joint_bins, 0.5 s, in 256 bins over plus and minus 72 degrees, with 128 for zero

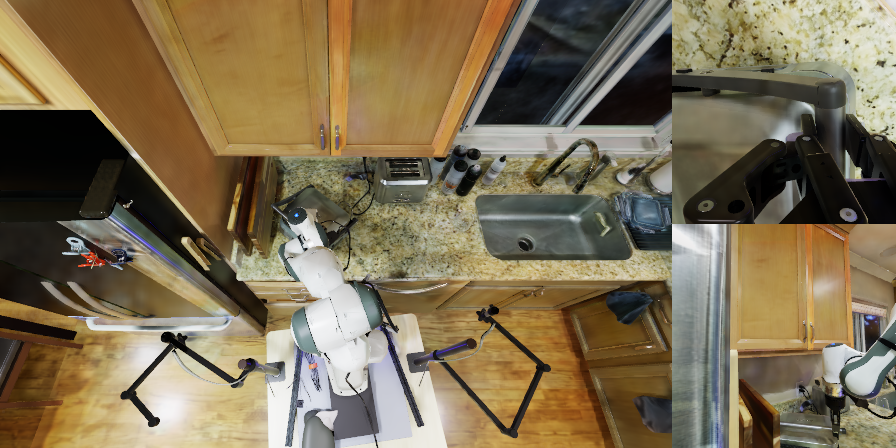R joints -13 -12 25 -150 -10 144 -15, 446 61 189, 13 -16 -98, -55 81 -20, 22. Camera -121 54 1436, 46 -6 -89, -14 -99 0

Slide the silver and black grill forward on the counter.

129 130 130 130 128 126 136 1
